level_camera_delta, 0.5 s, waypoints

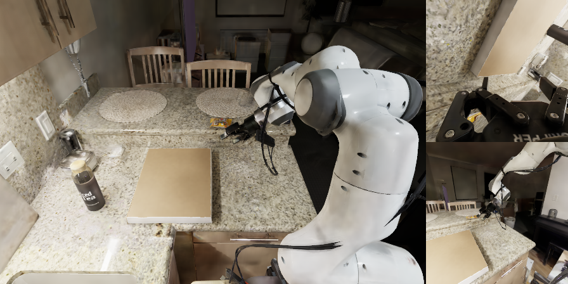R 60 634 819, -75 65 7, -60 -63 -49, 87. Camera 807, 0 62 79, 100 0 0

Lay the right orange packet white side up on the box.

R516458679561450493501
